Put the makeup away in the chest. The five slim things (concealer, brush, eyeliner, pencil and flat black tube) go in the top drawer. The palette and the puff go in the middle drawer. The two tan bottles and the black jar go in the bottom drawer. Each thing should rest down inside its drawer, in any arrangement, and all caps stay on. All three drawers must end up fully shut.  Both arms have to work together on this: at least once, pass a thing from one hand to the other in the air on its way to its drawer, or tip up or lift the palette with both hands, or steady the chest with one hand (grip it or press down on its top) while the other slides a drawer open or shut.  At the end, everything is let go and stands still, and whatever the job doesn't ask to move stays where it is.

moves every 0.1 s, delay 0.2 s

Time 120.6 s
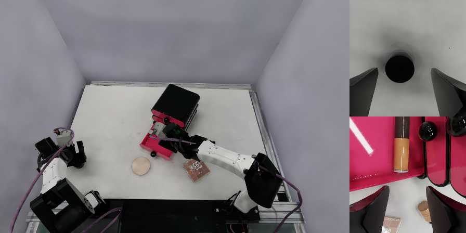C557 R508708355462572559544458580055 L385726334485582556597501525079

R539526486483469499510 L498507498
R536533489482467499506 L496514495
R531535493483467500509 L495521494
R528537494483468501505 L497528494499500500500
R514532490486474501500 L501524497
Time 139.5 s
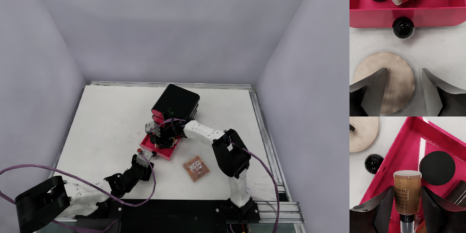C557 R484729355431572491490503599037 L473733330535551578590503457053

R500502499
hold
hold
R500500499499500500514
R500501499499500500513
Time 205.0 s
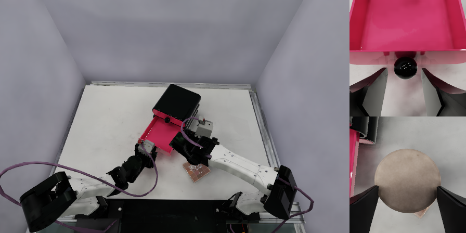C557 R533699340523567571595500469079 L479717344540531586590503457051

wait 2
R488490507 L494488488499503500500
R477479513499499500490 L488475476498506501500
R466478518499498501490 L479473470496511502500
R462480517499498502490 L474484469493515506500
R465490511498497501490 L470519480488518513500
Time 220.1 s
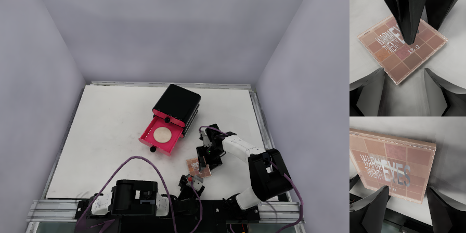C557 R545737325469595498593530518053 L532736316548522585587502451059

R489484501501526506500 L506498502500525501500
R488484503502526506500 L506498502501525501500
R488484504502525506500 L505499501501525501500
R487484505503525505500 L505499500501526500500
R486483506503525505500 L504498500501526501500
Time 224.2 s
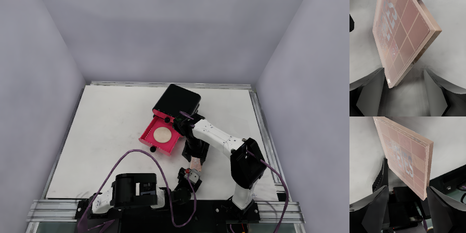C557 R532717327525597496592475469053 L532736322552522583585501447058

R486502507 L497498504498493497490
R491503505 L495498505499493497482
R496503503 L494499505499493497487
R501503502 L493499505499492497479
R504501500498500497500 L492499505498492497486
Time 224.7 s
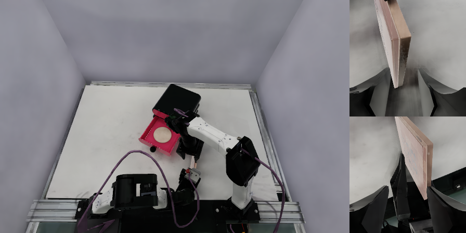C557 R525715330521598498592479468053 L530736324544522587589501455034

R507496499500500500500 L492499505498491497478
R512490497501499504500 L493499504498492497486
R518481494503499508500 L495499503498494498483
R524473491503499513500 L496499502499496499489
R535466485503498514500 L496499502499497499489
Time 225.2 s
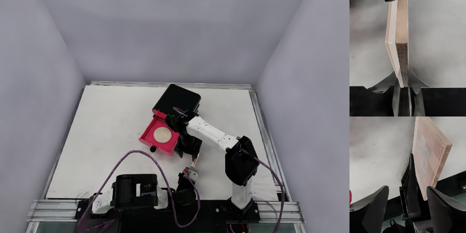C557 R522715332517599501593484466053 L528736325537522590593499462012

R540466483503497513500 L496499502499498499489
R540474481501496510500 L496499502
R535483480499495507500 L496499502
R532492481498495504500 L496498502
R530496481497495502500 L496498502
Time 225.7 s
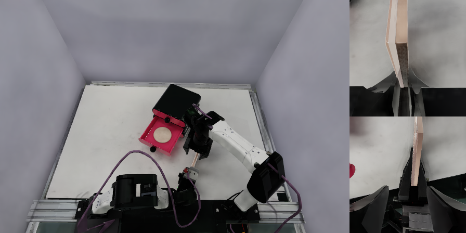C557 R529704331497599510593507464053 L528736325536522591593498464012

R528496481497495501500 L496498502
R525496483497495501500 L496498502
R524497483497496501500 L496498502
R524498483497496500500 L496498502
R524498482497496500500 L496497502
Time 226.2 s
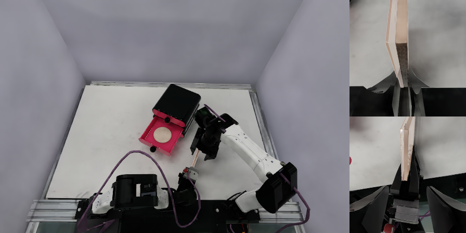C557 R534702329489599512593515465053 L528736325536522591593498464012

R522498483497496500500 L496497502
R520499483497497499500 L496497502
R517501484497497498500 L496497502
R516503485496497497500 L496498502
R515503485496497497500 L497498502
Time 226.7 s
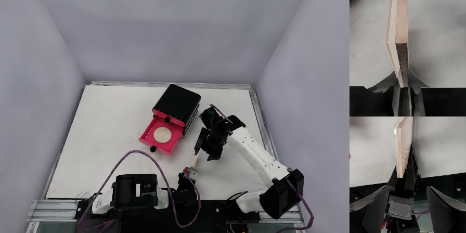C557 R537700328485598513592519466053 L528736325536522591593498464012

R515503486496497497500 L497498502
R515503486496497496500 L497498502
R514502487497498497500 L498498502
R510500489497498497500 L498499502
R507501492497499498500 L499499501
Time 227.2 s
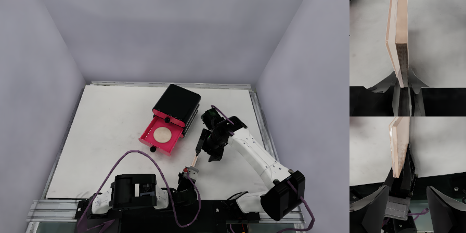C557 R539701326486598512593518467053 L528735325536523591593498464012

R504501495
R502501498
hold
hold
hold
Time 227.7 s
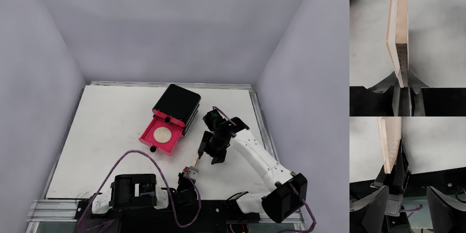C557 R541701324487599510593515468053 L528735325536523591593498464012

hold
hold
hold
hold
hold
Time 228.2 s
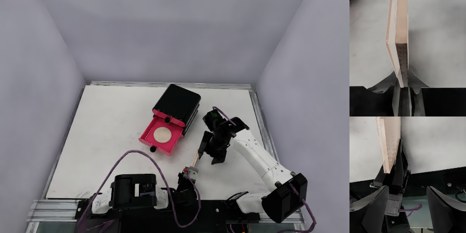C557 R541701324487599510593515468053 L528735325536523591593498464012

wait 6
R503488508505496499500
R507475515509493499500
R507474515509493499500
R503470525514489498500 L495486502501502508490
R499474529516485497500 L491472504501505516490
R493477537519481496500 L485460505502508523490
R488479543522480496500 L486451507502510524490
R482482547525479497500 L484451508502510525490
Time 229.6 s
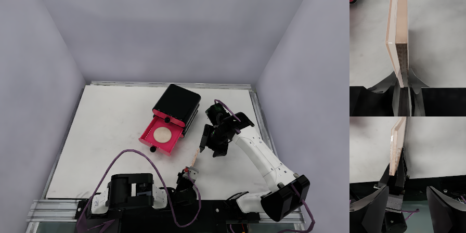C557 R541693332485597521596519480053 L525732325535527590592509461012

R477483549526479497500 L482459507502511529490
R473483551528478498500 L481462506501511531490
R471482553529478498500 L483460506501511530490
R470482555529478499500 L486453507501511528490
R469480555530478499500 L487448508502512526490
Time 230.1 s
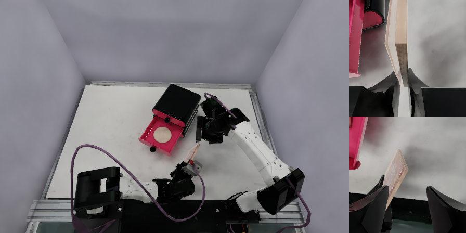C557 R537692345483592536598517503053 L517718328534535587581536454012

R469479556530479499500 L485448510502512526490
R468477555530479499500 L483449511502512526490
R468476555530478499500 L481452513502511526490
R468475555530478499500 L479453514502511526490
R470473555527481500500 L475458518502511525490
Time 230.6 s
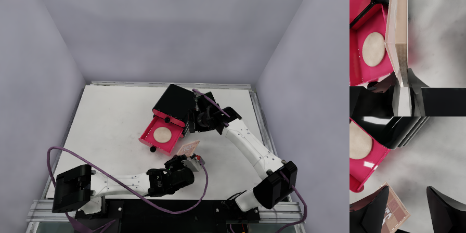C557 R528690363473580554594511531053 L508703331530547583555563445012

R472470555523485501500 L473462522502512525490
R472471555517489503500 L472473527502512525490
R473471556514493504500 L473481529502512524490
R474477554511495504500 L475486530503513523490
R477482551509496503500 L476488530503514523490
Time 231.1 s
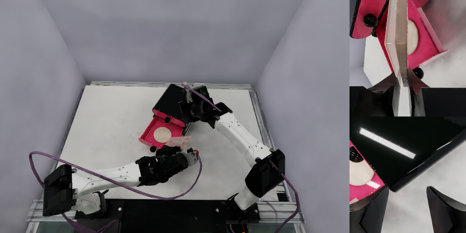C557 R521689378467572561589502546053 L495696339521555581527576441012

R478490548508497503500 L474488530503514523490
R479495545507497503500 L472490529503514524490
R484498533506497503500 L479496533503514524490
R486497524507497503500 L487500536503514524490
R490498516506497502500 L502505536503512516490
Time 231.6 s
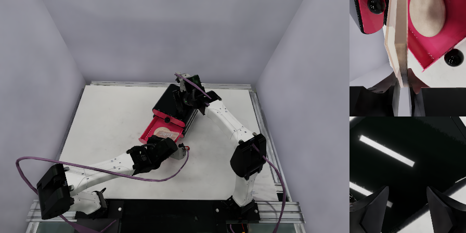C557 R514691394465569563588501548053 L482696350511560579495580440012

R491501513505498502500 L515511536503509508490
R492503512504498502500 L524515534503506502490
R493505510504498501500 L526514534503505497490
R494508509503498501500 L526511535504503494490
R494510508 L527507537505502492490
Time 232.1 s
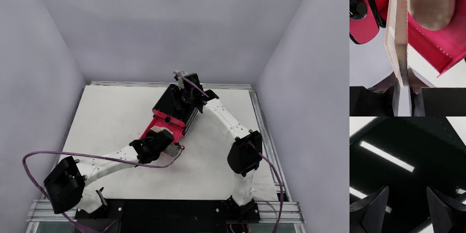C557 R512691399464566565588501548053 L478705360504564577470574440012

R495510506 L525505533505502493490
R496510504 L522507527503503495490
R496510503 L518507519501503496490
R497511503 L515507515500503498490
R497511503 L514504513499503498514
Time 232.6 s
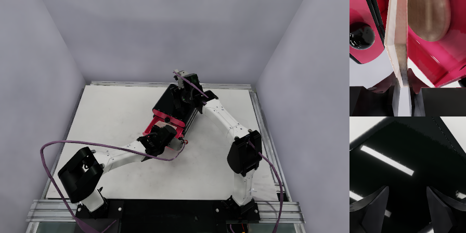C557 R511691400463564567588500548053 L482707369507559580475579444012

R497510502 L513501511498504499511
R498510500 L513498511498504499526
R499510499 L514489513500503498516
R500510497497499499500 L513490510496502498516
R500510497497499499500 L511498505490501501505
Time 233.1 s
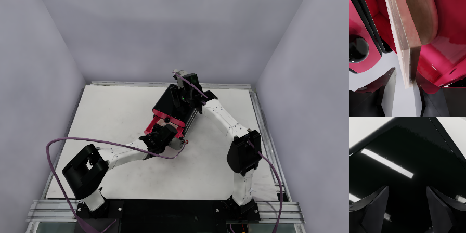C557 R510691402462562568587500549053 L483710371507561579472577443037

R501510497497500499500 L507508498485501503500
R501510497496500499500 L504514493482501504500
R501510496496500499500 L501517489481500504500
R501510496496500499500 L500515488481500503500
R501510496496500499500 L499513486482499503500
